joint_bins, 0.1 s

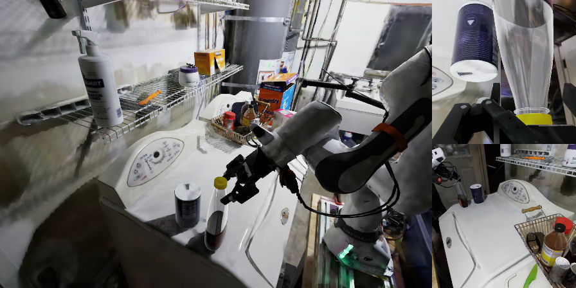R joints 31 -31 3 -167 10 181 -7, 410 256 204, 59 38 -71, -53 85 1, 67. Camera 260 658 619, 34 -78 -52, -90 -43 5

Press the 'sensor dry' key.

126 114 130 126 127 116 129 204
